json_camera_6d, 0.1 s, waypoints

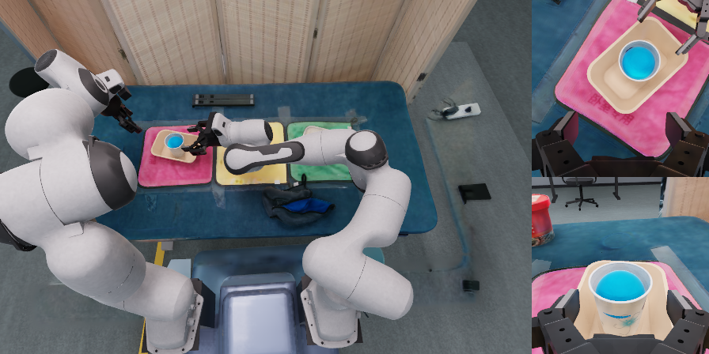R -294 -142 1173, -93 4 37, 14 -88 45, 76. L -441 -185 1046, 25 28 93, 56 74 -37, 75. Camera 1081, 1 -46 -89
{"right": {"position": [-0.294, -0.142, 1.173], "rotation": [-0.345, -0.474, -0.810, 0.144, -0.880, 0.453], "gripper": 0.076}, "left": {"position": [-0.441, -0.185, 1.046], "rotation": [0.793, -0.609, -0.025, 0.557, 0.741, -0.375], "gripper": 0.075}}

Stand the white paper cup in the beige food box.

{"right": {"position": [-0.258, -0.149, 1.141], "rotation": [-0.353, -0.477, -0.805, 0.153, -0.878, 0.453], "gripper": 0.076}, "left": {"position": [-0.441, -0.184, 1.045], "rotation": [0.793, -0.609, -0.023, 0.558, 0.742, -0.372], "gripper": 0.075}}
